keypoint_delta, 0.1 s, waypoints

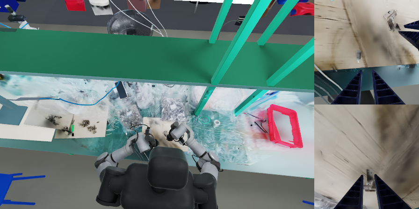R 130 1340 367, -11 99 9, -66 0 -75, 22. L 1 1277 281, 28 94 20, 95 -30 6, 21. Camera 1367, 2 89 45, 100 -2 0

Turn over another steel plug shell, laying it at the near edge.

R499507499501500504494500498 L501500499502500502493502502
